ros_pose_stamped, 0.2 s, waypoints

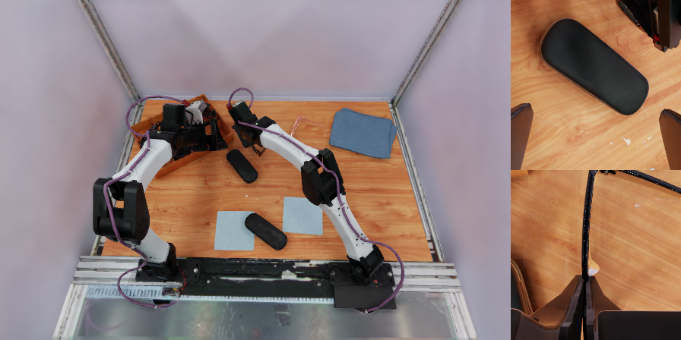R 478 62 70, 61 19 -77, 47 -87 16, 3. L 392 172 161, 57 -54 -62, -29 -83 47, 84. Camera -166 12 957, 50 2 -87, 2 -100 -1
right_pose: {position: {x: 0.4776, y: 0.0621, z: 0.0699}, orientation: {x: -0.905, y: -0.254, z: -0.341, w: 0.008}}
right_gripper: {position: 0.0033}
left_pose: {position: {x: 0.3920, y: 0.1718, z: 0.1606}, orientation: {x: 0.898, y: -0.059, z: 0.334, w: 0.282}}
left_gripper: {position: 0.0841}

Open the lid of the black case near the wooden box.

right_pose: {position: {x: 0.4714, y: 0.0475, z: 0.1371}, orientation: {x: -0.906, y: -0.201, z: -0.360, w: 0.091}}
right_gripper: {position: 0.0000}
left_pose: {position: {x: 0.3925, y: 0.1594, z: 0.1518}, orientation: {x: 0.911, y: -0.009, z: 0.336, w: 0.239}}
left_gripper: {position: 0.0829}
